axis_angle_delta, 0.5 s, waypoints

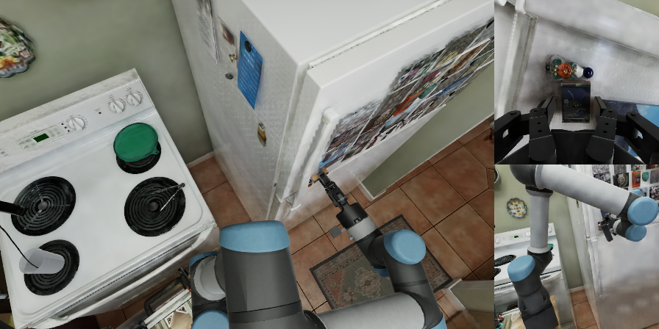R 525 37 296, 30 95 0, -30 10 95, 48. Camera 152 13 1058, 30 28 -91, 67 -74 0

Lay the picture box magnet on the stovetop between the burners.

position: 0.0 0.0 0.1; rotation: 0.13 -0.97 0.22 0.7; gripper: 0.8
